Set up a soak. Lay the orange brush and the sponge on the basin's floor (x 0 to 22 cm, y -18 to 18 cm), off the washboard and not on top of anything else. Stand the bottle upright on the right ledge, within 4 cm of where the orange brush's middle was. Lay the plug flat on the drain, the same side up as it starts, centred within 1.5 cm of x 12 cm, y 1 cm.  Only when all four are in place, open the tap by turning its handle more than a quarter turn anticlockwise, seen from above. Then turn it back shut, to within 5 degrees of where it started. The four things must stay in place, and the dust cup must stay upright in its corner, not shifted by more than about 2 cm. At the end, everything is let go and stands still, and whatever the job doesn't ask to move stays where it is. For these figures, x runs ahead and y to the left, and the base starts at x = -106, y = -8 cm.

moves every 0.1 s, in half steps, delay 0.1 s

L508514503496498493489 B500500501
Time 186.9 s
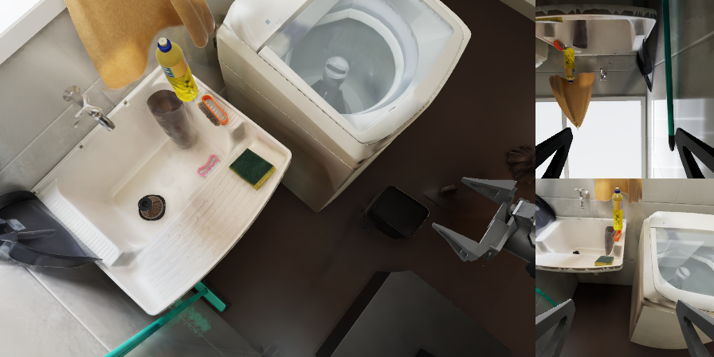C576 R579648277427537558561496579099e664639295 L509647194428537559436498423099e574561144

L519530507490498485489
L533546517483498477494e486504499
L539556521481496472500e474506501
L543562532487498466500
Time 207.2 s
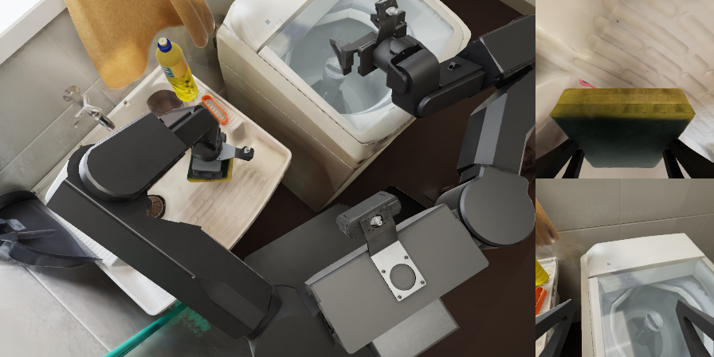C576 R542648369452537580585496553099e627639355 L461711314495599491496490401070e449603278

L425522515501462514500
L423526515501460514500
L425532511499460513500e485534510
L426534509499462513500e483538511
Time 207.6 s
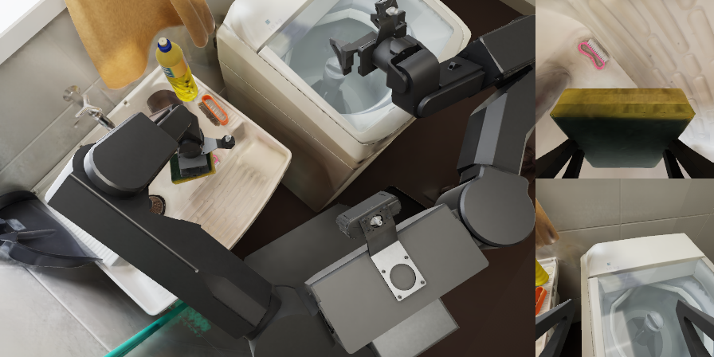C576 R542648369452537580585496553099e627639355 L448714316488599489524492403070e448605280

L427532512500460512500
L426538509499460513500
L425544511501462514500
L442558505499468511500
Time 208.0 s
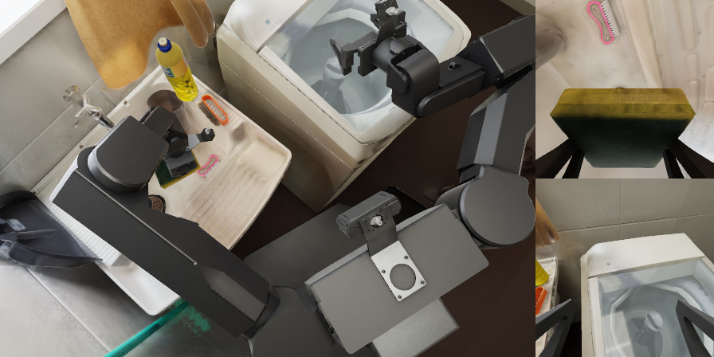C576 R542648369452537580585496553099e627639355 L436721318485598485550495414070e446612282

L452568503499472511500
L462568502499476511500
L470570500498480508500
L480572503499484506500
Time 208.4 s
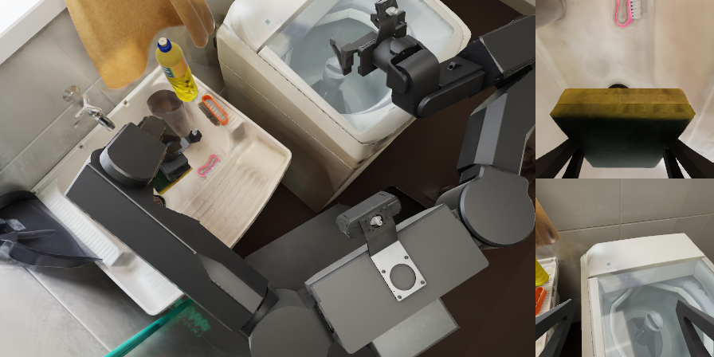C576 R542648369452537580585496553099e627639355 L428733317483597481566498425070e444623286

L480576503498484508500
L486552501499490506500
L489550503500496504500
L493560505502496505500
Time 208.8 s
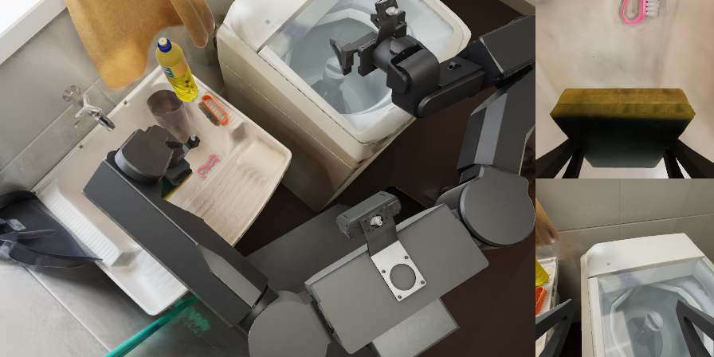C576 R542648369452537580585496553099e627639355 L426746316482596479573498432070e444635289

L496580503500494504500
L504558497
L496530503
L493528508
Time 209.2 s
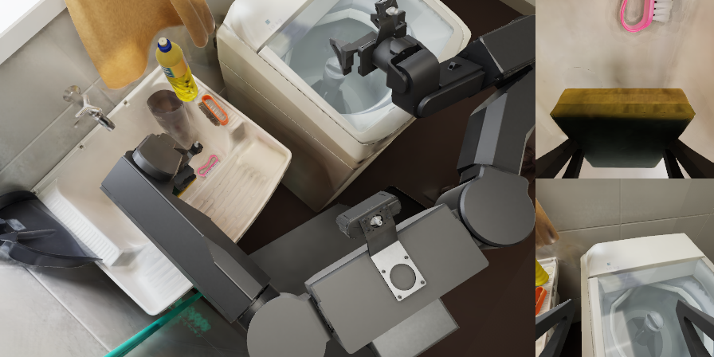C576 R542648369452537580585496553099e627639355 L427758315483596477575498434070e448644294

Re502492497 L491526509501504507500e583530557
L494528510e570532548
R500510500 L477516508494512515500
R500514500 L486518513
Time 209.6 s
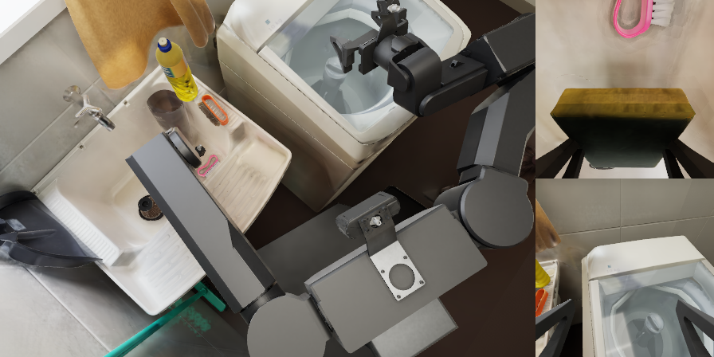C576 R542646369452536580585496553099e627637355 L428762315481596477574498433070e458648301

R500508500 L488518509
R502504501e501518498 L492518507
R501504503 L491518504
R502498505 L493518505
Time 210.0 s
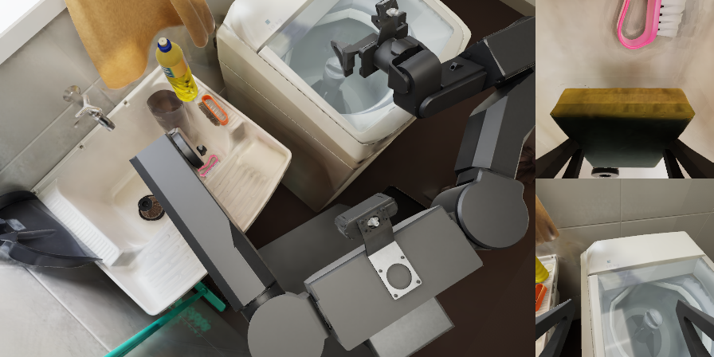C576 R543648368452538579585495553099e628639355 L428765316481596478574499433070e459651302

L494518503
L494518503
L495518502
L494520503
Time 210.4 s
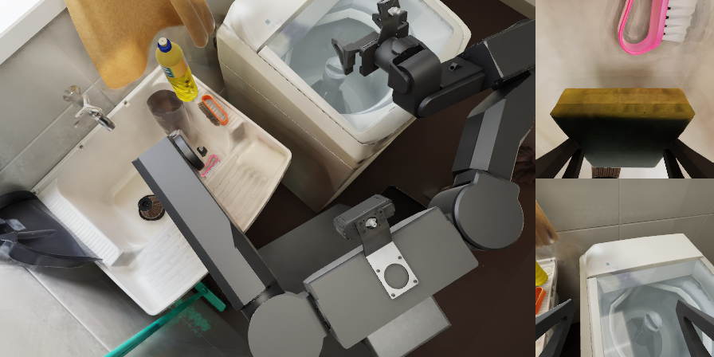C576 R543648369453536580585496552099e629641354 L427768316481596478574500433070e459654302

L496520503
L496522503e507522504
R496504498 L497522501e507524504
R496502498 L497520501
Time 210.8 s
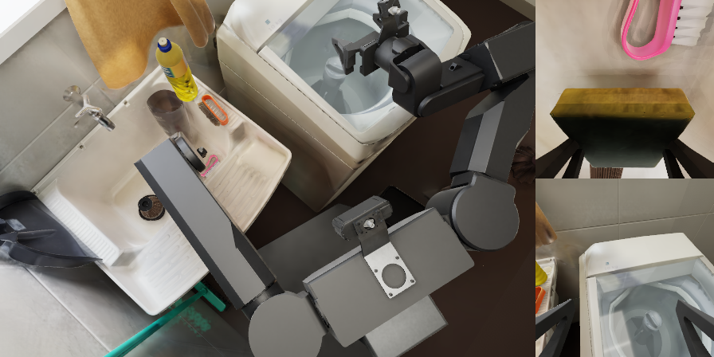C576 R543648369453537580585496552099e629642354 L427771316480596478575500434070e459657302

R496502498 L503522504
L504522505
L504518505
L504518505
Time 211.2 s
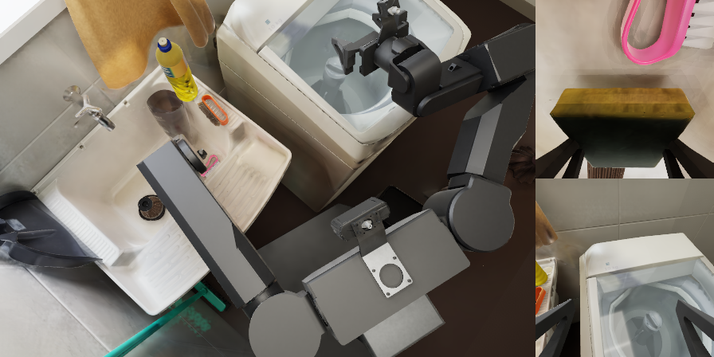C576 R543648369453536580585496552099e629644353 L426774315480596478575500434070e459660302

L504518505
L503520504
L503520504
L501514503
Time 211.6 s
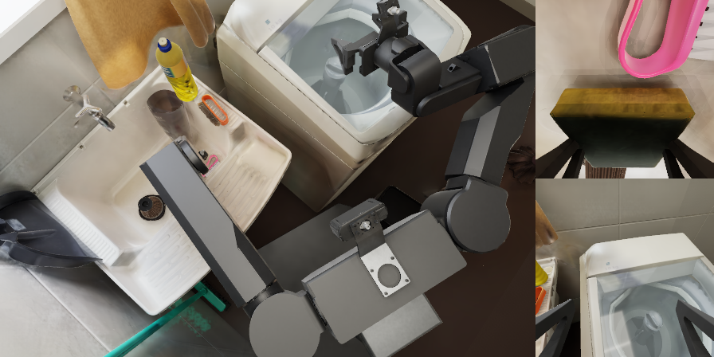C576 R543648369453537580585496552099e629645353 L427777316480596478575500434070e459662302

L501508503e493506496
L503502504e493500496
L503502504
hold
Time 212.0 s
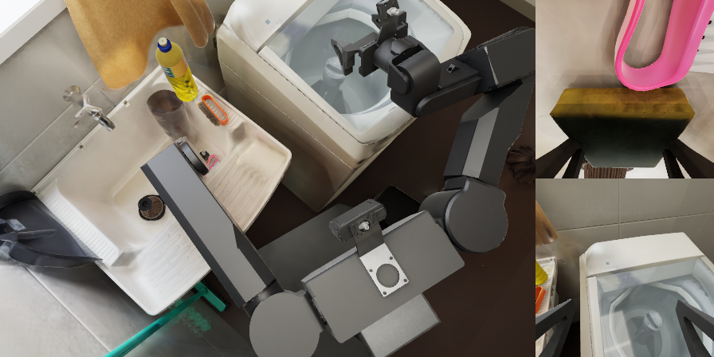C576 R543648369453537580585496552099e629646353 L427778316480596478575500433070e459663302

L494500499e495500497
L503500506e493498496
L503500506
L496500500
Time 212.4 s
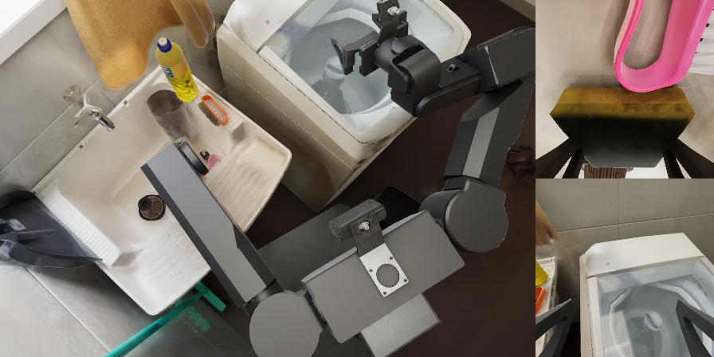C576 R543648369453537580585496552099e629646353 L428778316480596478574500433070e459663302

L494500499
L496500500
L496500500
hold
hold
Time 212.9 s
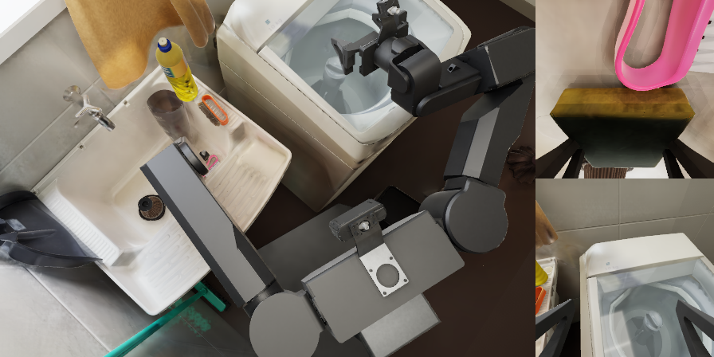C576 R543648369453537580585496552099e629646353 L427778316480596478575500433070e459663302

hold
hold
L499502502500500500514
L499500502500500500514
L501500503500500500509e496500498
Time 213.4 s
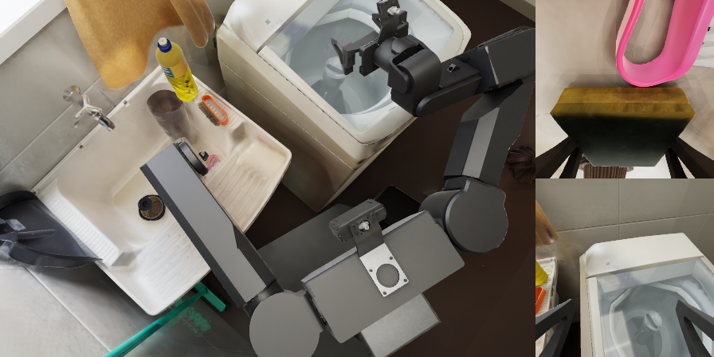C576 R543648369453537580585496552099e629646353 L426778315480596478575500434078e459663302

L508502507e495498497
L505504503
L496502498
L494476499
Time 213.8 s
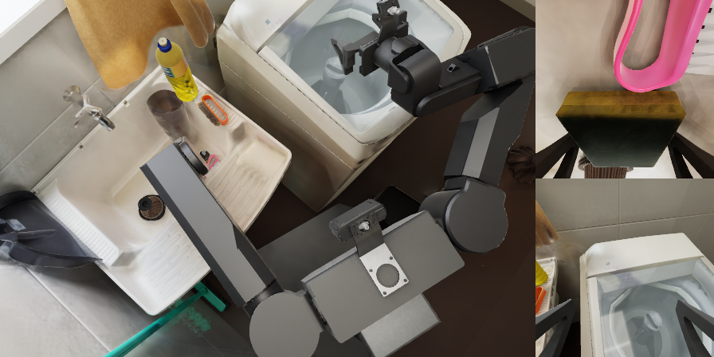C576 R543648369453537580585496552099e629646353 L428778316481596478574500433082e459662302

L495448502
L491414504500504500500e470420472
L493404501498506499500e464410462
L505398503501508494500
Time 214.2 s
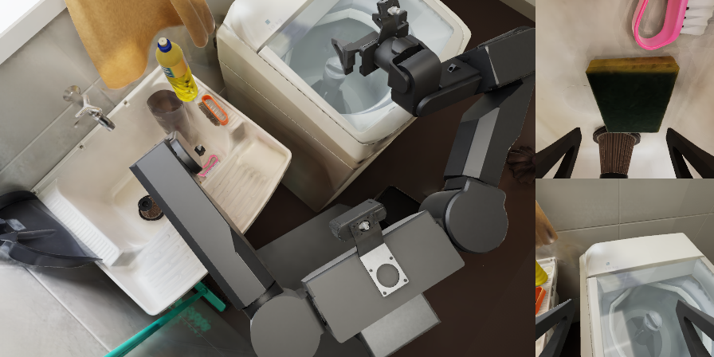C576 R543648369453537580585496552099e629646353 L424765318478595479573502431082e457652299

L509392505500518496500
L516398509500528496500e490410460
L521410507500536496500e487422454
L532430504500534491500
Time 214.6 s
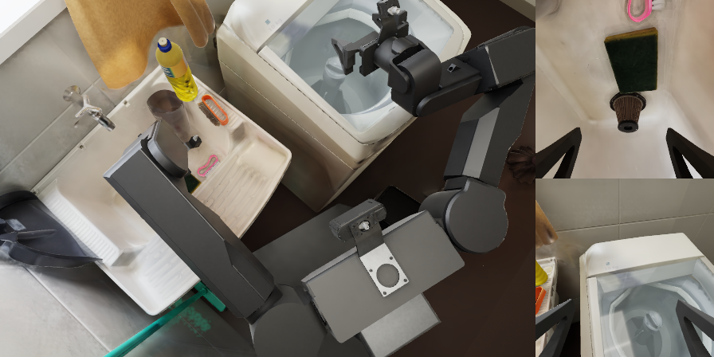C576 R543648369453537580585496552099e629646353 L424743319476595482561501421082e455633292

L531436506498538495500
L531438510500540496500
L532438508501538494500e486456456
L532438508501538494500e479460452
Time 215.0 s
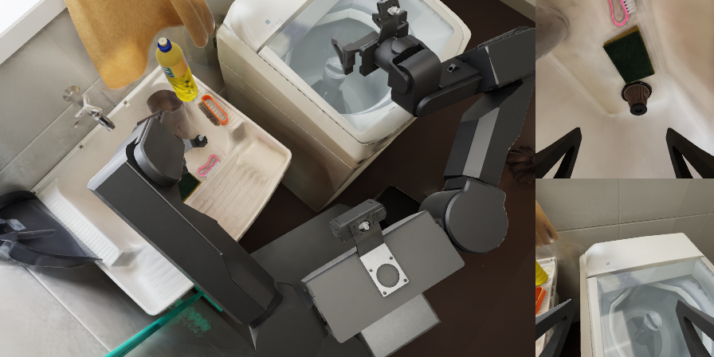C576 R543648369453537580585496552099e629646353 L428728321474596488536498407082e455621285

L529440509502536492500
L532440513500538496500
L534440517501540494500
L535448519501538494500e487482465
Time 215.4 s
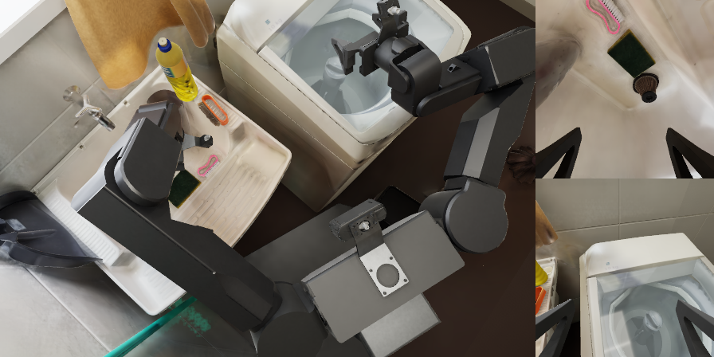C576 R543648369453537580585496552099e629646353 L433715323474597495509497400082e453614278

L538456523501536494500
L544466531501540494500
L547470535501540494500
L550478541501538494500
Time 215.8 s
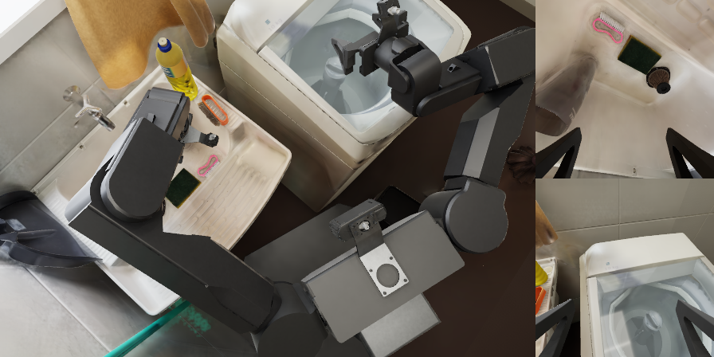C576 R543648369453537580585496552099e629646353 L439706328477597501481497402082e452610273

L554486548500538496500
L559496551499542497500
L563502551498542495500
L561510547496540495500e517518532
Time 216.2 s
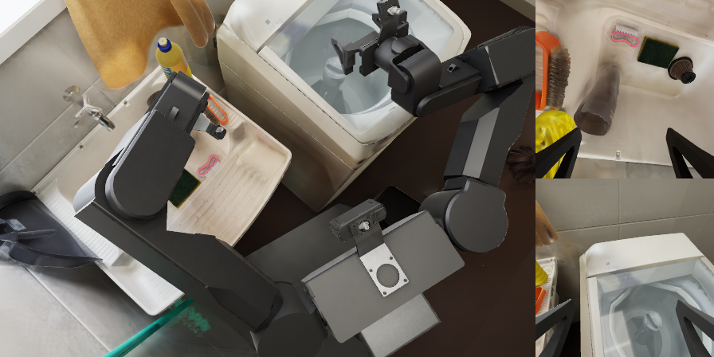C576 R543648369453537580585496552099e629646353 L447700338480598509455499411082e454609275

L554514543495536497500e517520532
L543516530498522495500
L528510527499518497500
L528508529499520497500
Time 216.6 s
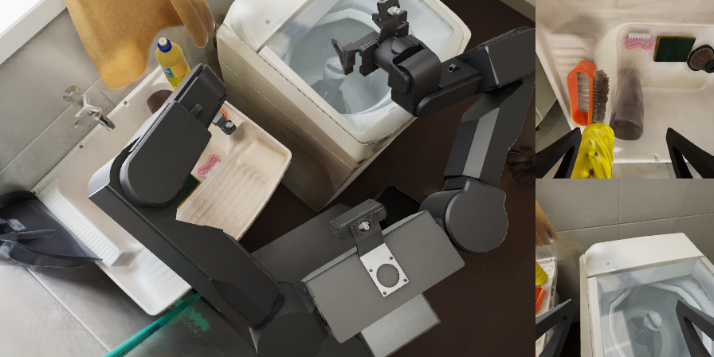C576 R543648369453537580585496552099e629646353 L455699345484598511436499423082e458610279

L523508529500518500500
L520510522498516499500e500518516
L510510515498508499500e492522511
L517514514500506496500
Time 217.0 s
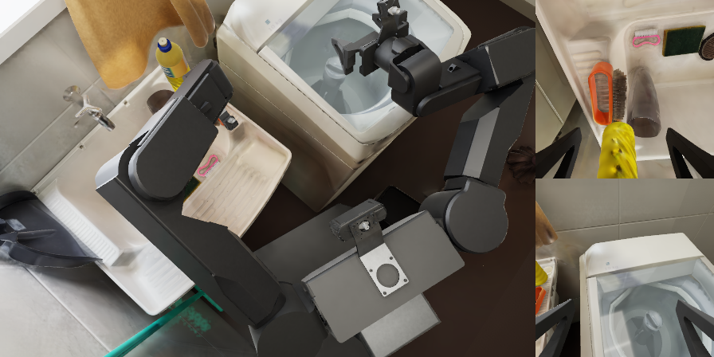C576 R543648369453537580585496552099e629646353 L459698350486598513427498432082e460611281

L514512512499508497500
L512510516498510499500
L512512516500508500500
L515512515500508500500e492522511
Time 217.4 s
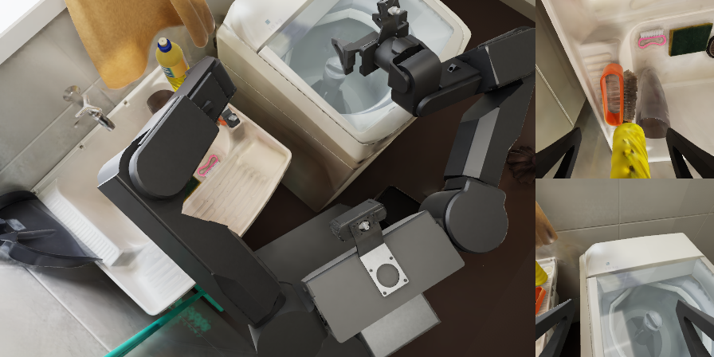C576 R543648369453537580585496552099e629646353 L462698352488598514423500436082e460612282

L509514509498506499500e484524507
L513518505498502495500
L499514502
L499510502
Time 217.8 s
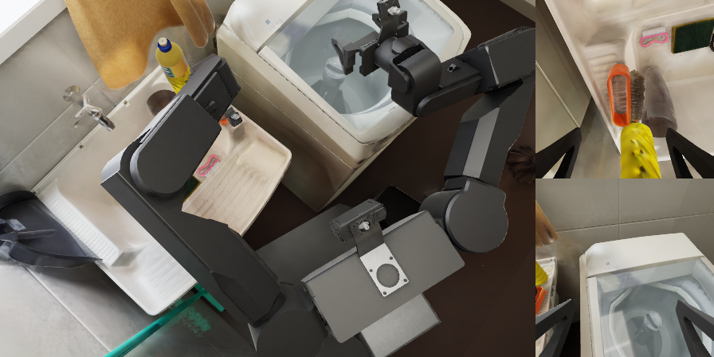C576 R543648369453537580585496552099e629646353 L463698353488598514421499439082e459613283

L499510502
L499510502
L497510501
L499508502
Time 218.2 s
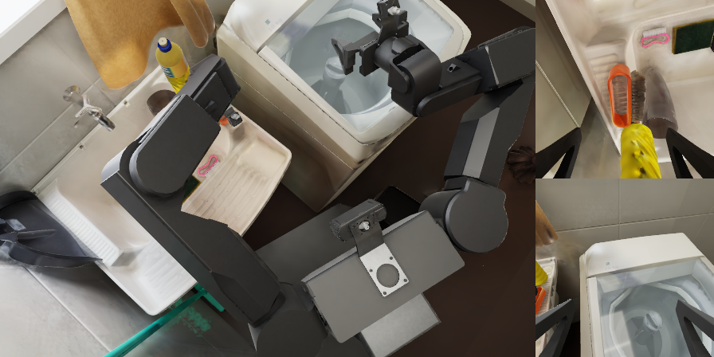C576 R543648369453537580585496552099e629646353 L463699353489598514421499438082e459614283

L499504502
hold
hold
L496526500500498500495
L491546500500498500495
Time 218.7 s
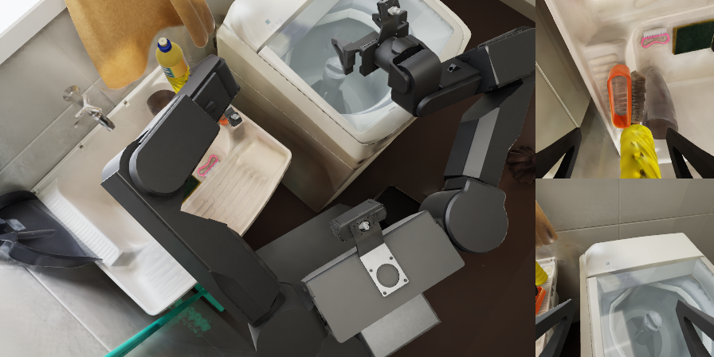C576 R543648369453537580585496552099e629646353 L463700354488598514421500438081e459615283

L493544496497498496490
L495534497499498497490
L492526502502498501490
L496530500498498499490
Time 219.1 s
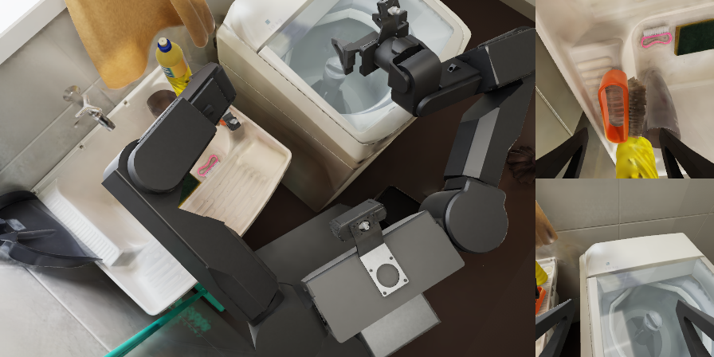C576 R543648369453537580585496552099e629646353 L461707354488598514422500437067e456619285

L498528499498498499492e483530506
L497516501e483524502
L504514500
L502512501
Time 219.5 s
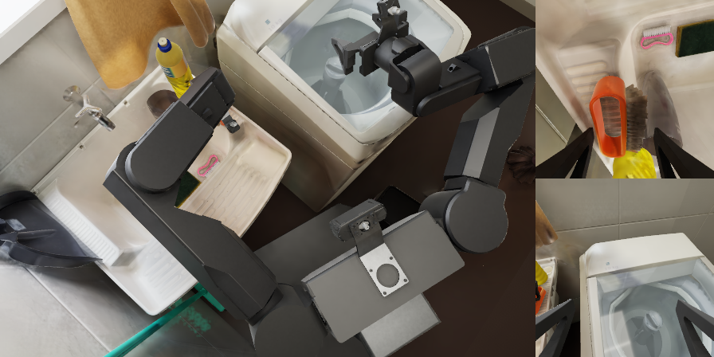C576 R543648369453537580585496552099e629646353 L460711354488598514423499437058e454623286

L501516503
L501520503
L501518503
L502510501
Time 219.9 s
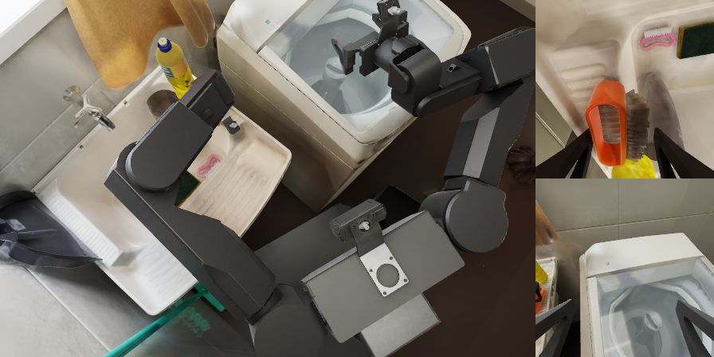C576 R543648369453537580585496552099e629646353 L460714354488598514423500436058e453625287

L502504501
hold
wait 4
L502502501500500500494
L502502501500500500494
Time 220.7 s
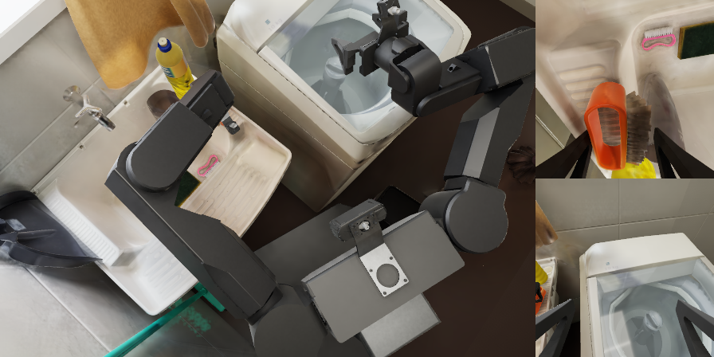C576 R543648369453537580585496552099e629646353 L460714354489598514423500436057e453626287

L502502501500502500488
L502502501500502500488
L501502498500500500488
L501502498500500500488
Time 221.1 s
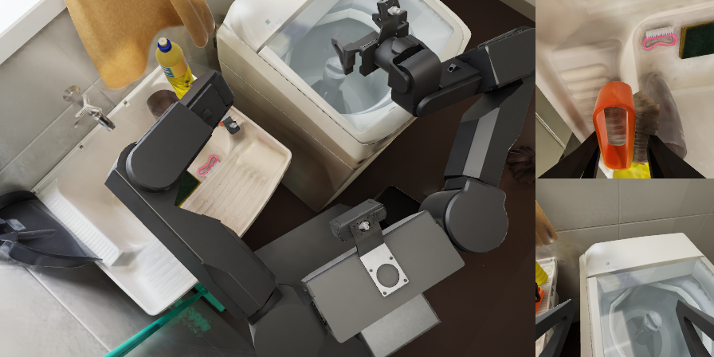C576 R543648369453537580585496552099e629646353 L460714355489598514423500437041e453626287

L501502498500500500488
L501502498500500500488
L501502498500500500494
L500502500500500500494
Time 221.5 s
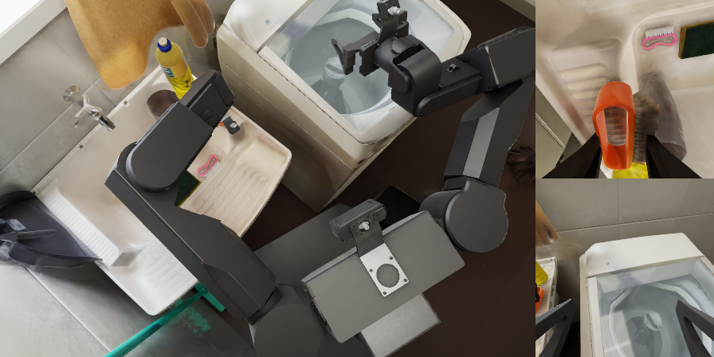C576 R543648369453537580585496552099e629646353 L460714355489598514423500437038e453626287

L501484498500500500494
L503466495500500500504
L500452496
L500442496
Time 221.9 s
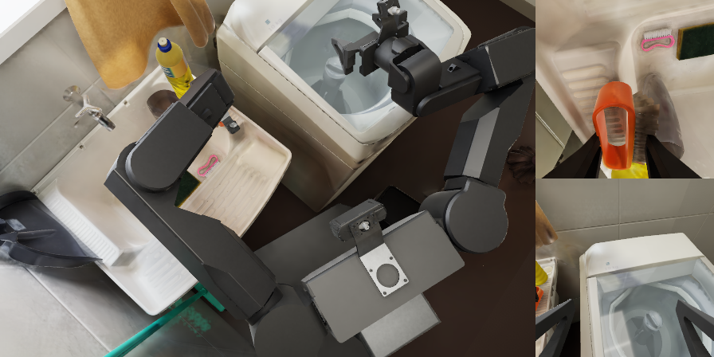C576 R543648369453537580585496552099e629646353 L460712354489599513423500436038e453624286

L499464497
L499486497
L500498496
L499498497
